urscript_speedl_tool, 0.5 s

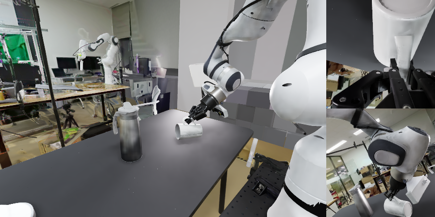R 129 301 751, -74 66 -15, 19 0 -98, 17. Camera 430, 0 30 95, 100 0 0

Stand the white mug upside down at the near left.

speedl(in_tool([-0.075, 0.080, 0.040, -0.10, 0.37, -0.11]), a=5)
rq_move(254)
